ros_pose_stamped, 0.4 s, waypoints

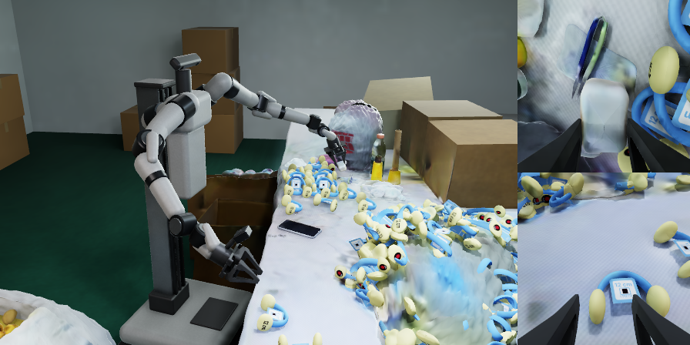R 490 -548 116, 88 12 -47, 15 -99 3, 43. L 501 574 82, 32 13 -94, -85 -39 -35, 36. Camera 881 -1586 820, -33 88 -34, 94 35 0
right_pose: {position: {x: 0.4902, y: -0.5483, z: 0.1159}, orientation: {x: -0.853, y: -0.074, z: -0.516, w: 0.024}}
right_gripper: {position: 0.0428}
left_pose: {position: {x: 0.5008, y: 0.5741, z: 0.0822}, orientation: {x: -0.828, y: 0.532, z: -0.104, w: 0.142}}
left_gripper: {position: 0.0361}

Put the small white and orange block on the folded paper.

right_pose: {position: {x: 0.4901, y: -0.5484, z: 0.1158}, orientation: {x: -0.853, y: -0.070, z: -0.517, w: 0.022}}
right_gripper: {position: 0.0440}
left_pose: {position: {x: 0.5031, y: 0.5720, z: 0.0697}, orientation: {x: -0.827, y: 0.533, z: -0.108, w: 0.143}}
left_gripper: {position: 0.0302}
